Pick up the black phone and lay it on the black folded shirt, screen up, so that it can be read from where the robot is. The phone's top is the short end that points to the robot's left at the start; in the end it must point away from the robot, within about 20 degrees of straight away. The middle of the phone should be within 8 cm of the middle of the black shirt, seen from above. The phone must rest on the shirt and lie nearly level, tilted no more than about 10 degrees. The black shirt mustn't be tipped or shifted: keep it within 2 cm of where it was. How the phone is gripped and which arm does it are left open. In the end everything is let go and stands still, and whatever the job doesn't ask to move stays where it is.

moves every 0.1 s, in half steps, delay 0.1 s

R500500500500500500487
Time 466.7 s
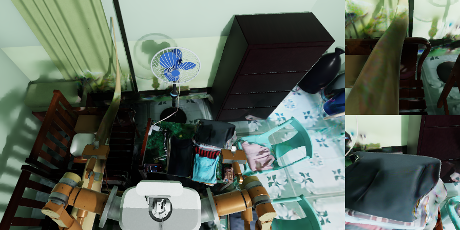C560 R610827382502536593600500498084e615810230 L379823386500533594600502499084e381813233

R498496501500500500487 L496502498
L496502498
hold
hold
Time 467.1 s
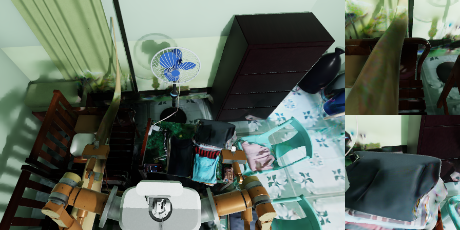C560 R610827382502537593600500498071e615811231 L379823386500533594600502499084e381813233

hold
R486508505498496501500e502504506
R445534516493490505500e496514522
R393564528489480508500e486526546
R337584536484468511500e476536568
R285596535479458512500e469542588
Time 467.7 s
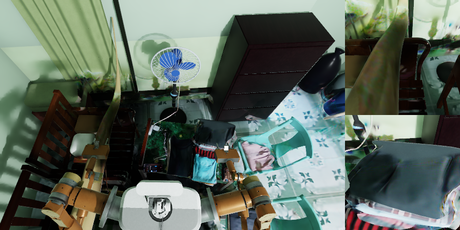C560 R588840387486544589599506512071e612815240 L379823386500533594600502499084e381813233

R241596524478448510500e462544607
R211590502479438505500e457540620
R202580474482428498500e453532632
R212574447484422491500e451522639
